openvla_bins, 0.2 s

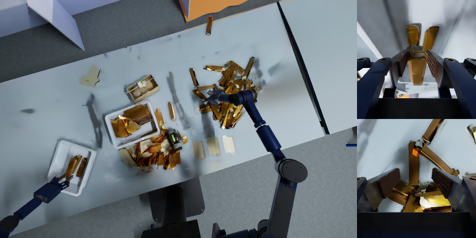R 192 -155 1078, -28 -18 94, 65 -76 5, 60. L -692 360 994, 12 -28 95, -95 -32 2, 35. Camera 1133, 0 -7 -100

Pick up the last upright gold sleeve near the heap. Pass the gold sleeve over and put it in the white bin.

127 128 134 129 128 126 177 128 128 136 126 127 128 0
